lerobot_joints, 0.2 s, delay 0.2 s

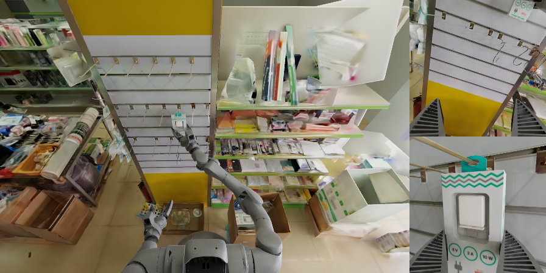R joints -17 -12 -52 -88 51 -23 -29, 782 176 1479, 88 47 -3, 47 -88 -1, 95. L joints 141 -16 -10 -167 -16 32 -12, 348 265 1242, 92 0 -39, 13 -95 29, 119. Camera -116 6 2311, 70 0 -72, 0 -100 0
{"right_j1.pos": -17.0, "right_j2.pos": -12.0, "right_j3.pos": -52.3, "right_j4.pos": -87.7, "right_j5.pos": 51.1, "right_j6.pos": -22.8, "right_j7.pos": -28.9, "right_grip.pos": 79, "left_j1.pos": 141.1, "left_j2.pos": -16.2, "left_j3.pos": -10.3, "left_j4.pos": -166.7, "left_j5.pos": -16.4, "left_j6.pos": 31.8, "left_j7.pos": -11.5, "left_grip.pos": 99}

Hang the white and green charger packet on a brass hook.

{"right_j1.pos": -15.9, "right_j2.pos": -10.9, "right_j3.pos": -52.6, "right_j4.pos": -84.5, "right_j5.pos": 50.3, "right_j6.pos": -21.2, "right_j7.pos": -27.3, "right_grip.pos": 76, "left_j1.pos": 141.1, "left_j2.pos": -16.2, "left_j3.pos": -10.3, "left_j4.pos": -166.7, "left_j5.pos": -16.4, "left_j6.pos": 31.8, "left_j7.pos": -11.5, "left_grip.pos": 99}
